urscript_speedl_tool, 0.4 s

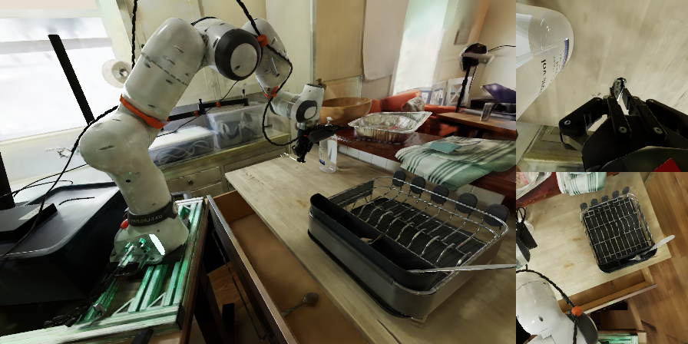R 167 414 954, -14 97 19, -80 0 -60, 20. Camera 497, -5 44 90, 99 11 0

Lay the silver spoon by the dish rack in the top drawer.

speedl(in_tool([0.005, 0.000, 0.005, 0.00, 0.00, 0.00]), a=5)
rq_move(255)
